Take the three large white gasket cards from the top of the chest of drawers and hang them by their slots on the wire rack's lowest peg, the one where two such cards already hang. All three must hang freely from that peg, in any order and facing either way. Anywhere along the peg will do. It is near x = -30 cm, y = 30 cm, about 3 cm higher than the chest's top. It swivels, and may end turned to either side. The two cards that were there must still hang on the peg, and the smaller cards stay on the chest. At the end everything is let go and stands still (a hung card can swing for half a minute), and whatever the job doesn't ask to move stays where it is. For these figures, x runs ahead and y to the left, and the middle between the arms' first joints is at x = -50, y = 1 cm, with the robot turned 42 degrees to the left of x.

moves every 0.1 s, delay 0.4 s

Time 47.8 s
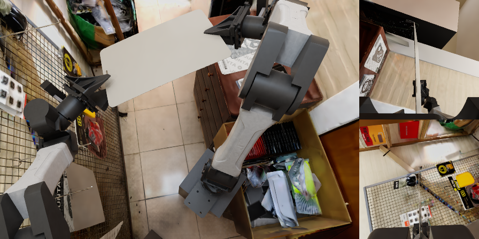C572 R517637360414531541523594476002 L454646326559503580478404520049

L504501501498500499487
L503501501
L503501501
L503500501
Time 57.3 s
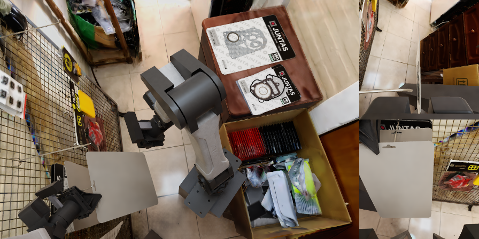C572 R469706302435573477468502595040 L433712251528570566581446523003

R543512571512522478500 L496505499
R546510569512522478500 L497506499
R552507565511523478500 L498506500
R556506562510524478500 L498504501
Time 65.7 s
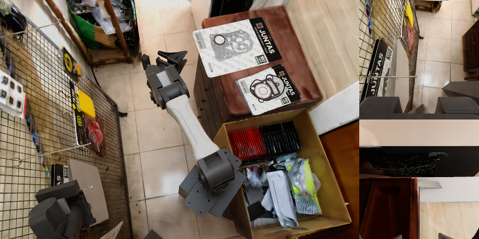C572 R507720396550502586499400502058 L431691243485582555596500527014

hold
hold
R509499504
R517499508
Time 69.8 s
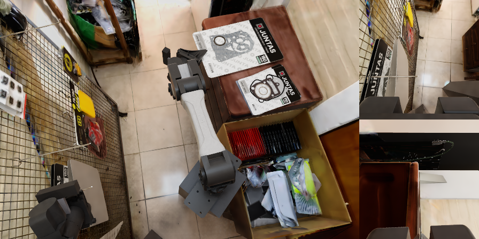C572 R529719403553505585500400506002 L431691244485582555596500527014

R479410498502510529498
R483420489500508529498
R485430481498506530498 L505498510503499496500
R484434477496503531498 L509496519506497491500
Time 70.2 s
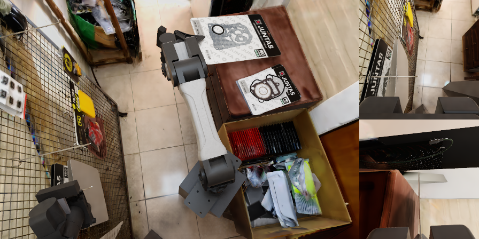C572 R522693408555519581522403508002 L431691244485582555596500527014

R481434472496500535498 L518489541512493481506
R478430470496499539498 L526479564519490472506
R475428467496497544498 L531467581523488465508
R472426465496496548498 L535459585525488461500
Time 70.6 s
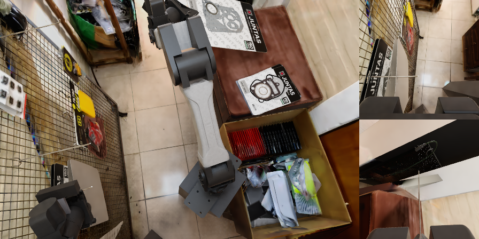C572 R515668408552531580548412503002 L431691244485583554596499527014

R472434458493495550498 L535452581524489457507
R475442454489495551498 L535449577522491454500
R477456450484494550498 L532443573519494452508
R475465448481493550498 L530437570518496451505
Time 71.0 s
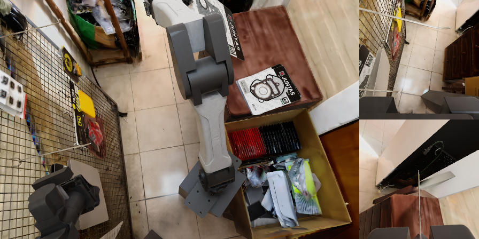C572 R507644399531552579580441507002 L438687262501575567588468535023

R476474448479492550498 L524430564516499450508
R476477448477492550498 L520426558515502449505
R481481453477493549498 L510424550512506448510
R485481458477494549498 L502423542509508448506
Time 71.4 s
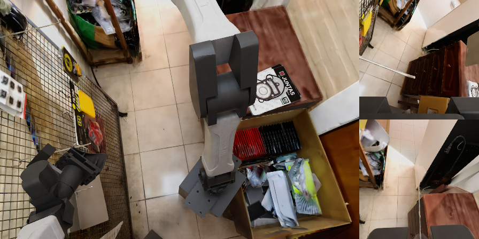C572 R502630389503566575597480514002 L444676282518558579566433534030

R493485464478495549498 L489426531504511449509
R499491469477497549498 L478429522501514451506
R509504474476499550498 L478444511498514461507
R516518477474500550498 L482458502497513470500
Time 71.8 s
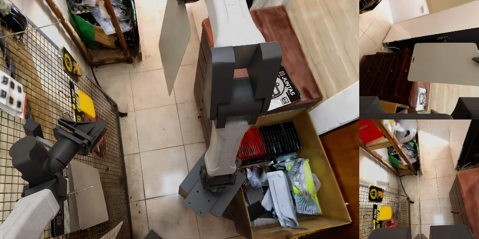C572 R499628377468576557595529515002 L448658301540532586527406522041

R523527478475503550498 L494474496496510481500
R528526480478506549498 L500484496497508488500
R522514484486506540498 L502490497498506493500
R516501492493505532498 L502493499500504496500
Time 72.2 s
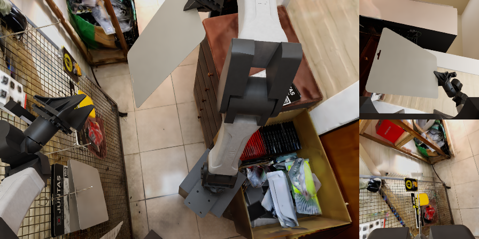C572 R506630369434562542568573500002 L439640310556507583484403519049

R505489498500502521498 L500495500500503498500
R498484500503500514498 L500495501
R496486500502499510498 L500496501
R497489500501499508498 L500498500
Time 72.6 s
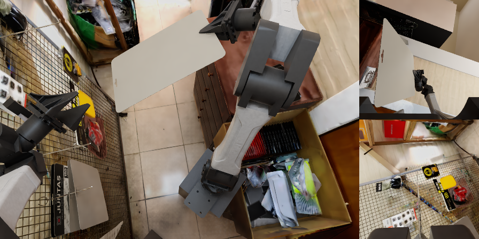C572 R516642363419545537538589475002 L439637309560504580477405522049

R497491499500500507498
R498492499500500506498
R498493499500500505498
R499496499499500504498
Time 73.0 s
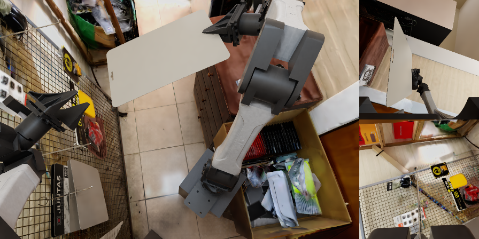C572 R517641363415536539529593476002 L439635309562503578476405522049

R499498500
hold
hold
hold
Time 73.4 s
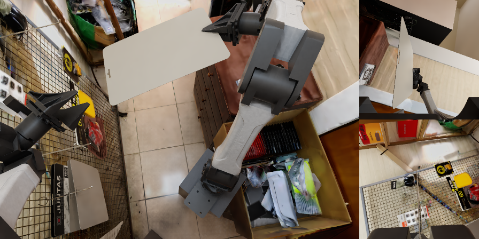C572 R516639363413532538525594477002 L439635309562503578476406522049

hold
hold
hold
hold
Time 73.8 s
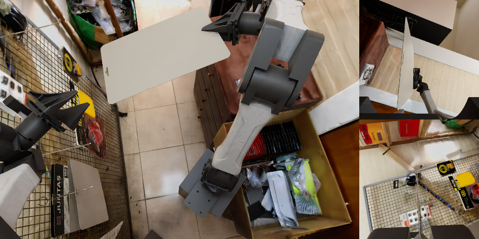C572 R516638363413531538523594476002 L439635309562503578476406523049

hold
L501512503501499500500
L504523506
L512534517502499501500
L519537526503499501500
L528520536505500502500
L534501541506500502500
L531487540507499502496
L525484538505497502500
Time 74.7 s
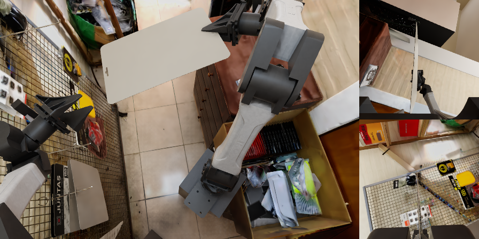C572 R516638363413531538523594476002 L440647312562504578474407525049

L515491529502496500500
L509500521499496499500
L504505512497497498500
L502505508497498498500
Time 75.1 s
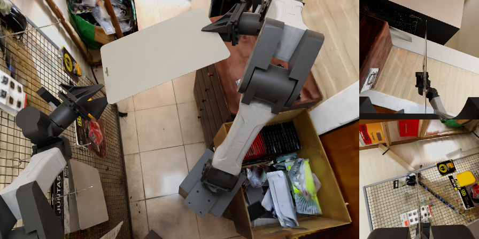C572 R516638363413531538523594476002 L451649322564502576478405521046

L502501505
L502498504
L502497504500499499460
L502497504500499499460
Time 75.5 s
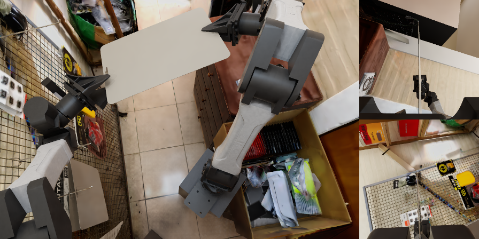C572 R516638363413531538523594476002 L453648327563502578478405520044

L502498503500499500470
L503499502500499500491
L503501501
L503501501
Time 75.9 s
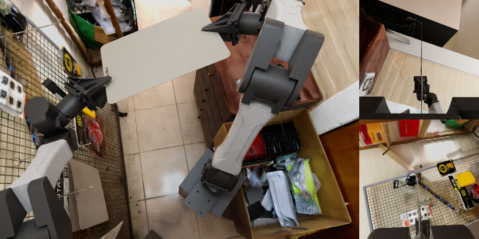C572 R516638363413531538523594476002 L453648328562502578477405520020

L503501500
L503501500
L503501500
L503501499
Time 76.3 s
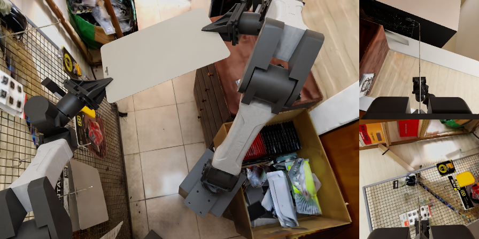C572 R516638363413531538523594476002 L453648329562501579476405520002

L503501499
L502501498
L502501498
L502501498
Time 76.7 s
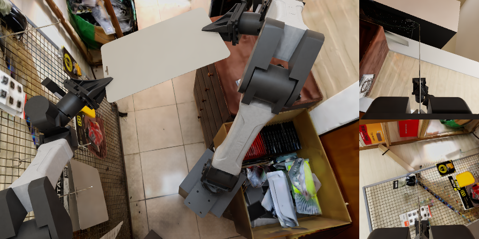C572 R516638363413531538523594476002 L453648329561501579476405520002

L502501498
L502500498
hold
hold
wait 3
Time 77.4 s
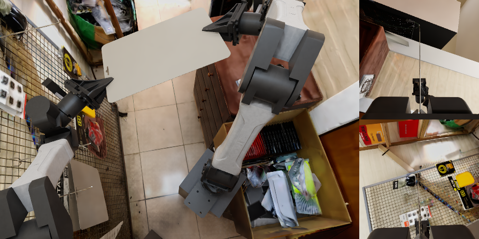C572 R516639363413532539523594476002 L453648329561502579476405520002

R499499499500500500528
R499499499500500500528
R499499499500500500523 L500498500
L497496500
L493495500
L492496500
L493496500
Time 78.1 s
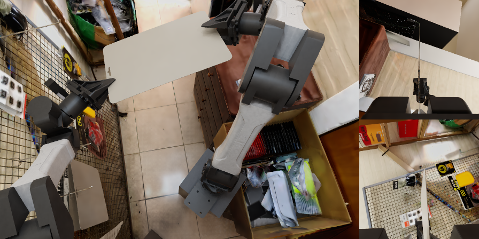C572 R516639363413531538523594475031 L455649329562502579477405521002

R510498503501501499500 L495496500
R521496507502502499500 L496496500
R535493511511502494509 L496496501
R547494514521502488509 L496496501
R533505508530497482506 L503501496502499505498
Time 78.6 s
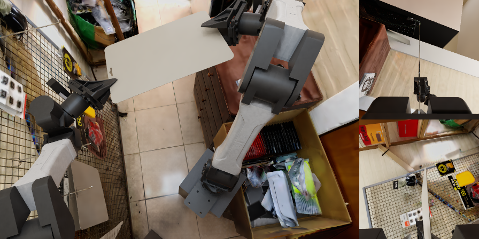C572 R516639363413531538523594475030 L456649329562502579477405521002

R512516502536491477500 L511505491502497510498
R482534496537483475500 L521519477502494524498
R462543494539478472500 L529527468503491535498
R452549493538475473500 L524533461505490545498
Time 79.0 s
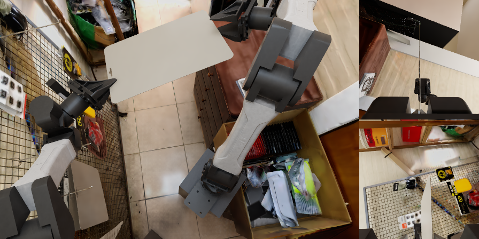C572 R524636366416532543528595485041 L455649329562502579477405521002

R452553493537474474500 L518538460506492550498
R456554491534475477500 L502548457504493551498
R459554488532476479500 L486556454500494551498
R460552482530476481500 L475558451497496548498
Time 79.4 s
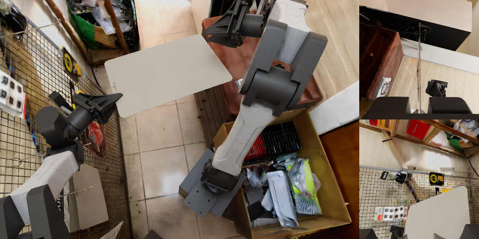C572 R516645361414533538542589518040 L460658319556517581495403523002

R461550479529475483500 L470556450495499545498
R463548474528475485500 L467550449495502540498
R465547472528474486500 L463547449494504537498
R469546466527474488500 L461544447493505532498
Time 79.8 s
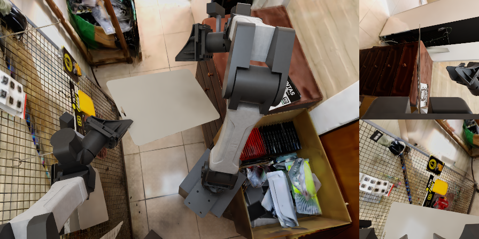C572 R497663352410539520544574551040 L463673303540538583539411523002

R472545464527473489500 L461543447492507527498
R476544461528472490500 L465542445492509521498
R479543459528471491500 L469542443492510515498
R484542456529469492500 L476545440492511507498
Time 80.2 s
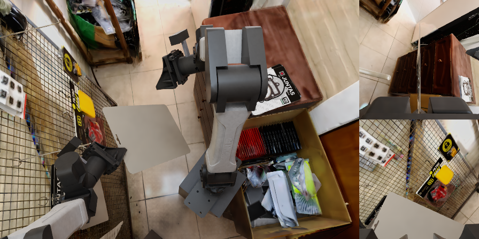C572 R479680333412547498529558576040 L454692282523559577571436528002

R488540454530468493500 L485547437493512499498
R495538455532467494500 L496537449496512494498
R499535456533465496500 L505525463500511492498
R501526476530472499500 L510510482503510494498
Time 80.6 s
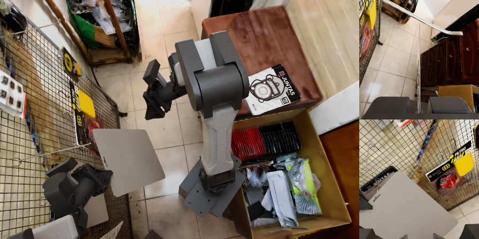C572 R470693311419555478504543590040 L441704265515569571582451530002

R500517494527479501500 L513503492504508495498
R497509514522489502500 L513500496503506496498
R496505521517495502500 L512501496501504497498
R495502521513498502500 L511502496500503497498
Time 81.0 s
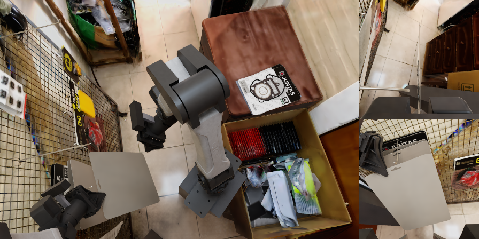C572 R471704287435564460470527592040 L436714251522572566581449529002

R496501518510499501500 L510503496500503497498
R498501515508499500500 L508503496500502498498
R498501514508499500500 L506502497
R498500512506500500500 L503501498
